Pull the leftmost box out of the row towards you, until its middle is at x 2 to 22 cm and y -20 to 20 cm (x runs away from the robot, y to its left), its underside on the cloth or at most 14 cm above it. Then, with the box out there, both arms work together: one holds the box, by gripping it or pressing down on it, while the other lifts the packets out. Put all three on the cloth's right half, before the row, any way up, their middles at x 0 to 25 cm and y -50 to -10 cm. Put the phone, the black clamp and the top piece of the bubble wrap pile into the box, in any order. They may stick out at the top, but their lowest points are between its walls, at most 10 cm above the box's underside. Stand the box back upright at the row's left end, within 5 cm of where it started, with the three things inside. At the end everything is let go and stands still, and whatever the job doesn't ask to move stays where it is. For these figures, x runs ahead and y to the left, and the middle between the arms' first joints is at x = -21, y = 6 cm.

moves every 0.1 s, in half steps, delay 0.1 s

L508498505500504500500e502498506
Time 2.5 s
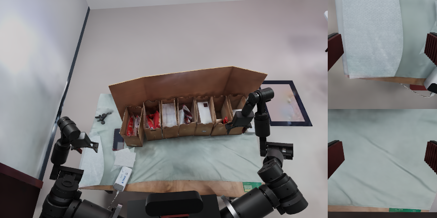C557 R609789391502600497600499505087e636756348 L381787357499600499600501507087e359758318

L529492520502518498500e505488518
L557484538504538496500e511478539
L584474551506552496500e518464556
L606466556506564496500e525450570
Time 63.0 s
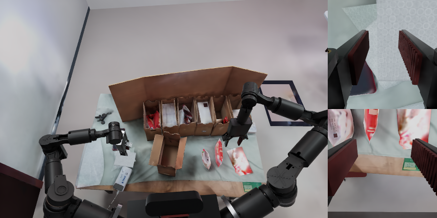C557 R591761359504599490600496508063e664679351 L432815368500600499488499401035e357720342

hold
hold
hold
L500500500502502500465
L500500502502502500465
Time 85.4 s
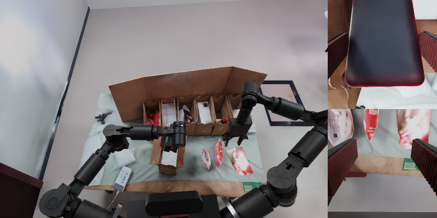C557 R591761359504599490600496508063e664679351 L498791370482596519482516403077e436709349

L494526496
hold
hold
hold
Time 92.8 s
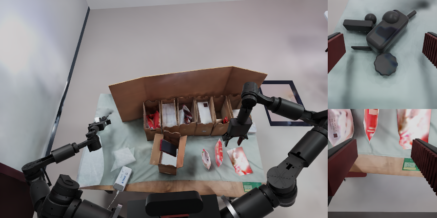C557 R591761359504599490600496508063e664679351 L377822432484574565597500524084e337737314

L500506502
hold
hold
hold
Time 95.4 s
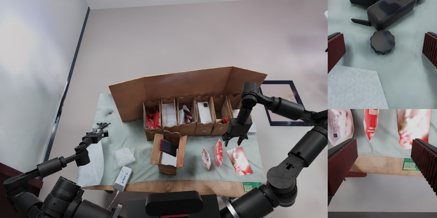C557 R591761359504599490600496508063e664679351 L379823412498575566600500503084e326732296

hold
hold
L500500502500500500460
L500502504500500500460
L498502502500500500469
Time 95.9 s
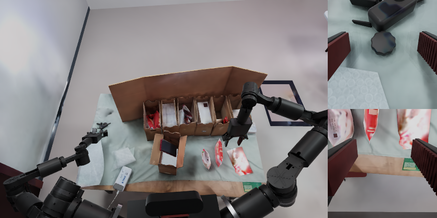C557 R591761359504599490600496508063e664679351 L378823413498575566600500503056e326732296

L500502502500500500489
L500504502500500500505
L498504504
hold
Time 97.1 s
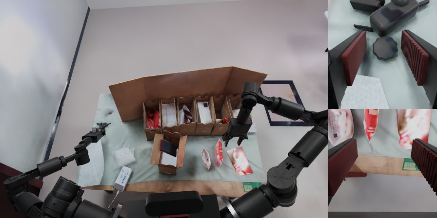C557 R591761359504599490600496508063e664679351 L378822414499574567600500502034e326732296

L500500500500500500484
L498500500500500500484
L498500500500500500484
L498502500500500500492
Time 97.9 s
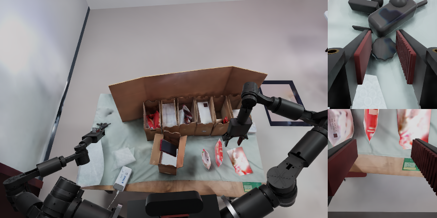C557 R591761359504599490600496508063e664679351 L379820412499575566600499502029e326730298

L547422465480502500490
L577416470472504500490
L588422475466504499490
L596424475468508500490
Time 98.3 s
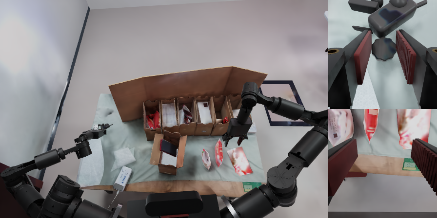C557 R591761359504599490600496508063e664679351 L390806404498587549600502500029e329724309

L598422475472512500490
L595424469474518500490
L595424465478522500490
L591428459482526503490e567498573
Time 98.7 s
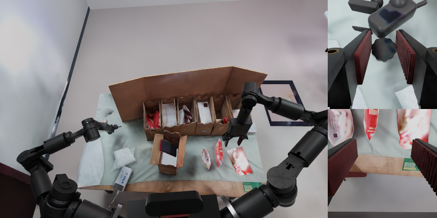C557 R591761359504599490600496508063e664679351 L409792397502595531599502488029e340723327

L590428457484530503490e569496569
L588430452486534503490
L586428452488536503490
L586430452490536503490
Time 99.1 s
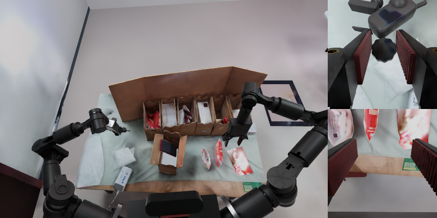C557 R591761359504599490600496508063e664679351 L425778386505598519593502464029e354720341

L586430452492536503490
L586430452492536503490
L586430452492536503490
L588430454492536503490
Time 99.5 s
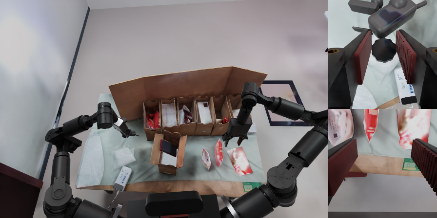C557 R591761359504599490600496508063e664679351 L442765376506599510581501442029e371713351

L588432454494536506490
L590432457496534506490
L589432459496534506490
L591430459496534506490
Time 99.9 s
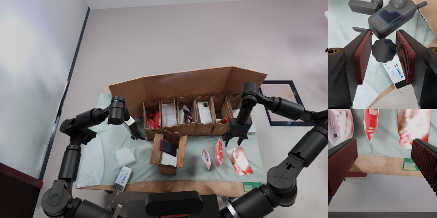C557 R591761359504599490600496508063e664679351 L460751367503600504564501423029e391703357

L591432459496534506490
L589432459498534506490
L590432457498534506490
L590432457498534506490
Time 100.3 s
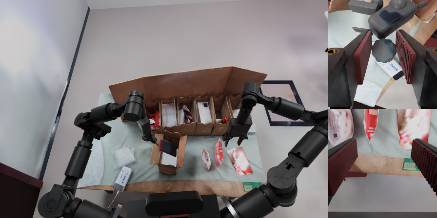C557 R591761359504599490600496508063e664679351 L475739360500600501546501411029e410693357

L587434458496532506490
L565450469498522504490
L546466477500514502490
L523484490500508502490
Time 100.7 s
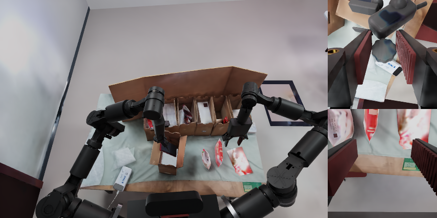C557 R591761359504599490600496508063e664679351 L491727352497600499526500403029e427681352

L506496496
hold
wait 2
L502506500498502500490e498502502
L508524501496510500490e498508502
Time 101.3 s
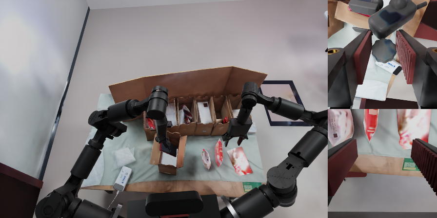C557 R591761359504599490600496508063e664679351 L492727352496600499524500403029e430680351

L514550501496520502490e498514504
L518576501494528502490e498522504
L520594500490532503490e496526506
L516606499488534503490e498530504
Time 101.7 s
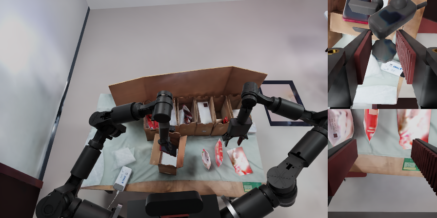C557 R591761359504599490600496508063e664679351 L496741351494600495503495400029e429683352

L512614499488536501490e496532506
L508616497488534501490e496532506
L502610496488530501490e498530504
L498596496490526501490e498528502
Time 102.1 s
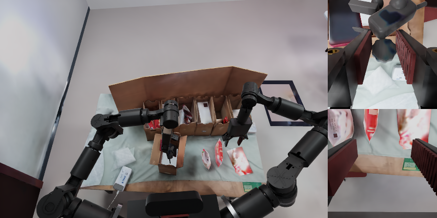C557 R591761359504599490600496508063e664679351 L498763351492599488477486404029e429689353

L496574496492520499490e498522502
L496544498496512500490e498512502
L498518500e500504500
L500506500
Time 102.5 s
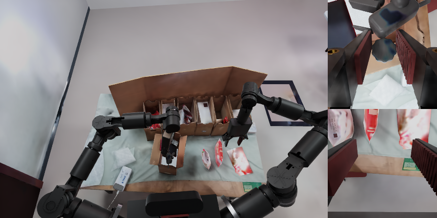C557 R591761359504599490600496508063e664679351 L498773350490598485467483407029e428692353

hold
hold
hold
L504542504e502520500
L505636508500498500490e502564500
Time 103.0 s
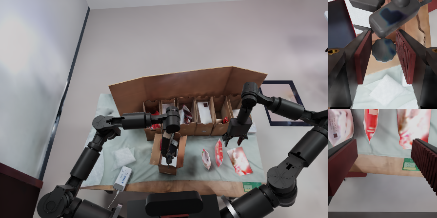C557 R591761359504599490600496508063e664679351 L498776351491598485466483407029e428695353

L498708502e500600496
L491680489e498588494
L500500500500500500490
L500500500500500500490
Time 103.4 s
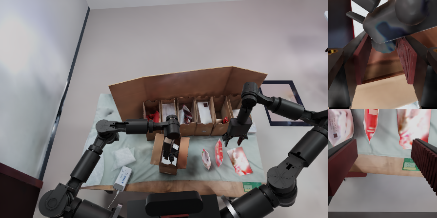C557 R591761359504599490600496508063e664679351 L495796349487598483468479408029e428702353

L533502521507500490490
L502540500
L498504498
hold
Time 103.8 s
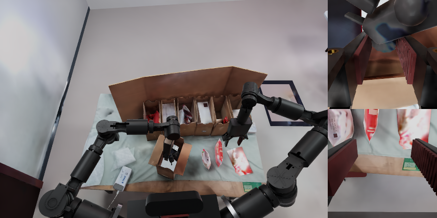C557 R591761359504599490600496508063e664679351 L500795353492599486467484407029e428702353

hold
L494502498510498503490
L486504493520494505490
L483510489526496506490
L483516489526496506490
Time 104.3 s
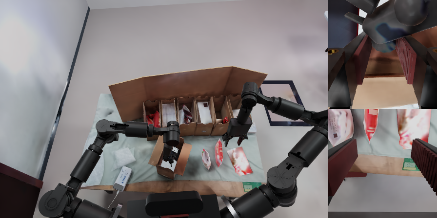C557 R591761359504599490600496508063e664679351 L498796351489599497472494404029e428701353

L488522493516500503490
L496526498506500500490
L498528498504498498490
L498528496
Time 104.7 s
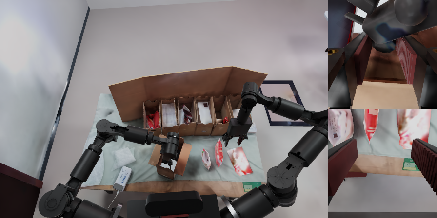C557 R591761359504599490600496508063e664679351 L497800351488599505473502404029e429701353

L500518498
L500516500502498500490
L500518498
L498518498502500498490
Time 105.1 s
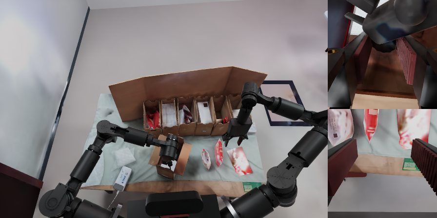C557 R591761359504599490600496508063e664679351 L497805351489599507475504403029e428703353

L498518498
L498518498502500500490
L498516500
L500512500502498498490
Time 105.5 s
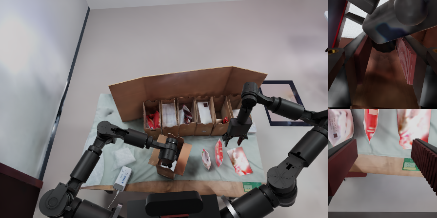C557 R591761359504599490600496508063e664679351 L496808351489599508475505403029e428705353

L500512498
L498512498
L498510500
L500508500
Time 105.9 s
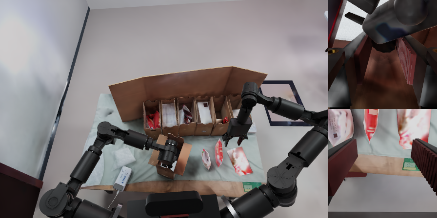C557 R591761359504599490600496508063e664679351 L497810350490599509475506403029e428706353

L500508500502498500490
L500508498
L498506498
L498506498
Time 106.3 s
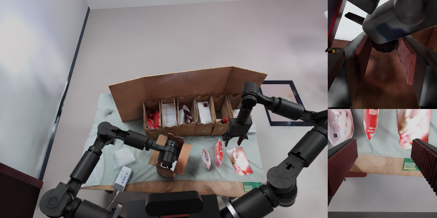C557 R591761359504599490600496508063e664679351 L496811351490599510476507403029e428706353

L500506498
L500506500
L500506500
L500506498
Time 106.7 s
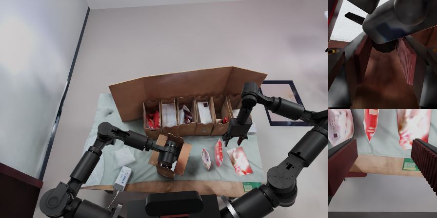C557 R591761359504599490600496508063e664679351 L496812350490599510476507403029e428707353

L500506498502500498490
L498506500
L498506500
L500506500
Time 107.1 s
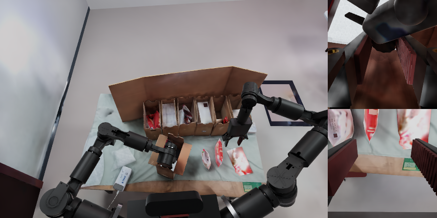C557 R591761359504599490600496508063e664679351 L496814350491599511476508403029e428707353

L500506498
L500506498
hold
hold
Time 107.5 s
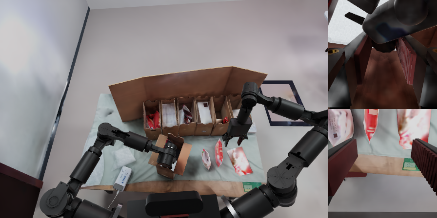C557 R591761359504599490600496508063e664679351 L496815350491599511476508403029e428708353

hold
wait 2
L500500500502498500514
L500500500500498500512
L498500502500500500510
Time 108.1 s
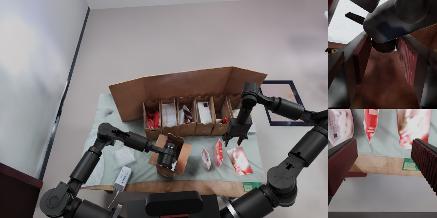C557 R591761359504599490600496508063e664679351 L496815350491599511477508403038e428708353

hold
hold
hold
hold
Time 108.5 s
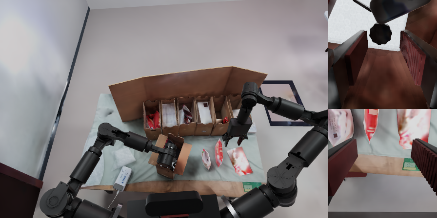C557 R591761359504599490600496508063e664679351 L496815350491599511477509403039e427707353

L502482500498502500500
L502464502
L506428504494502498500
L508400507492504497500
L510386507492502495500
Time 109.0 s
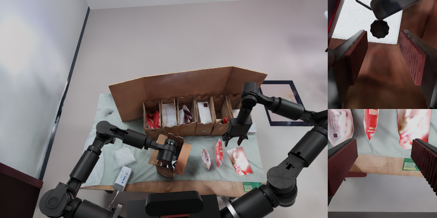C557 R591761359504599490600496508063e664679351 L497805350491599508475505403039e426703354

L510384503492502495500
L510384495494502494500
L513386491494502494500
L515400463496502494500
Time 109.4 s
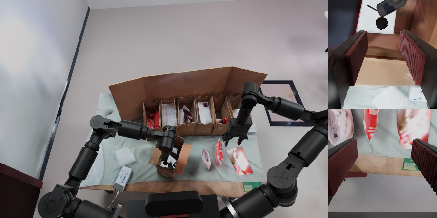C557 R591761359504599490600496508063e664679351 L499779349495600502473500404039e425691354

L519412435498500494500
L520422421
L522428417498504496500
L517446437
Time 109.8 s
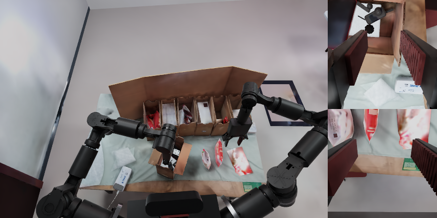C557 R591761359504599490600496508063e664679351 L503763335499600500473500404039e427683352

L511464457
L505484480
L500496494
hold
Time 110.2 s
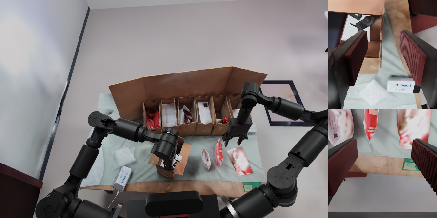C557 R591761359504599490600496508063e664679351 L504758329499600500472500404039e429681351

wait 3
L505550508500498500500e498524506
L509664519502496500500e497578514
L498750506500498500500e495622516
L483718481496504502500e493608510
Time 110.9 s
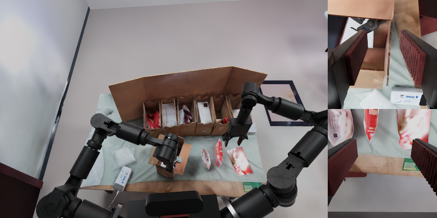C557 R591761359504599490600496508063e664679351 L506786332501600502474502403039e429689352

L485604481e496554502
L494524494
L500502500
hold
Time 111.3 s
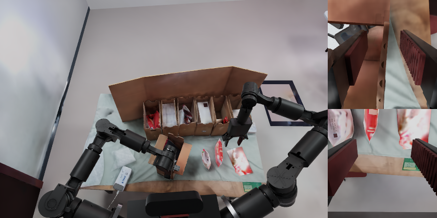C557 R591761359504599490600496508063e664679351 L503799330499600500472500404039e428699353

hold
L500500500500500500462
L500500500500500500462
L500500500500500500473
L500500500500500500493
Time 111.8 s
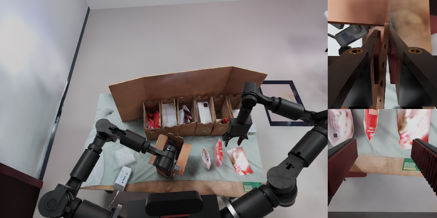C557 R591761359504599490600496508063e664679351 L503799330499600500472500404007e428699353

L500500500500500500495
L500500500500500500495
L500500500500500500495
L498488500
L498476500
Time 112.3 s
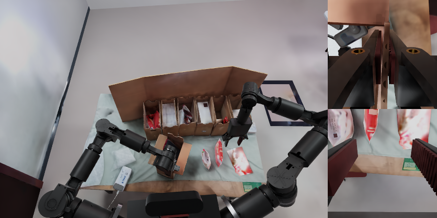C557 R591761359504599490600496508063e664679351 L503799329499600499472499404006e428698353

L482452501500494500495
L466434503500490498495
L437428509502484498495
L417430514502480500495
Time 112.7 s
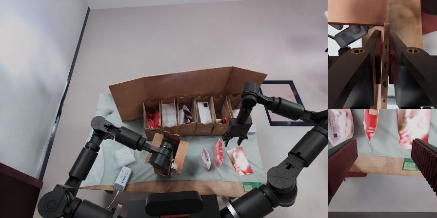C557 R591761359504599490600496508063e664679351 L496787329500600499479499402006e420693355

L406432517500478500495
L406432517500478498495
L405430515500476500495
L407430515500476500495
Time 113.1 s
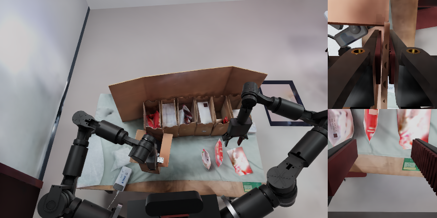C557 R591761359504599490600496508063e664679351 L479775331499600499494499400006e405688357

L407432515500478498495
L407432515502476498495e403488489
L415438514502478500495e417494486
L425446510500482500495
